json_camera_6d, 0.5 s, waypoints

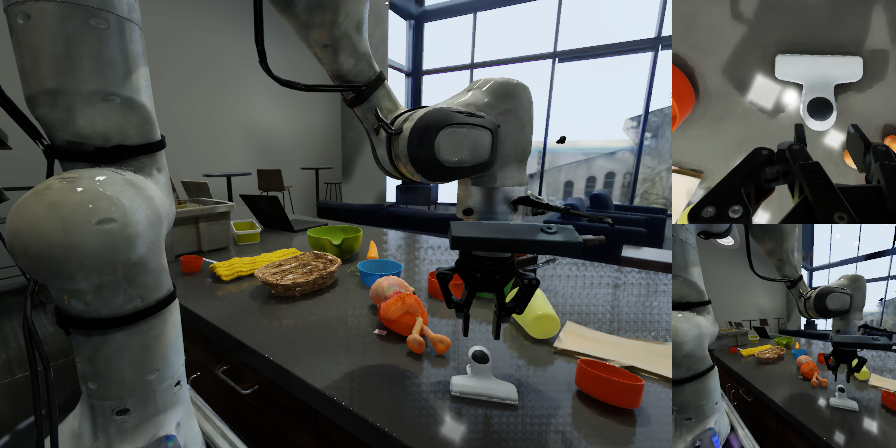R 216 157 499, 2 98 21, -97 -4 24, 39. Camera 337, -2 -98 -20
{"arm": {"position": [0.216, 0.157, 0.499], "rotation": [-0.243, 0.203, -0.948, -0.970, -0.035, 0.241], "gripper": 0.039}}

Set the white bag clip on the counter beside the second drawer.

{"arm": {"position": [0.214, 0.199, 0.500], "rotation": [-0.246, 0.204, -0.948, -0.969, -0.035, 0.244], "gripper": 0.058}}
